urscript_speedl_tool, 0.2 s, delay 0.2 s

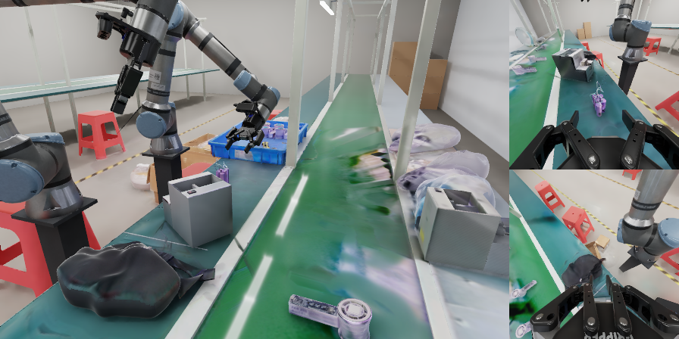R -304 128 696, -34 87 -35, -50 15 85, 31. L -67 355 1100, -45 56 -69, -81 5 58, 87. Camera 477, 0 36 93, 100 -1 0

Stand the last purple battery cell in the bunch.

halt
